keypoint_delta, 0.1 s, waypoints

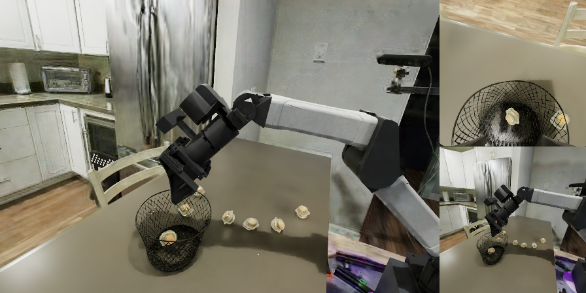R -69 280 443, -66 74 11, 16 0 99, 74. Camera 444, 2 35 94, 100 -7 0

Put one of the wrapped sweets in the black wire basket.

R500499500500500504500500495
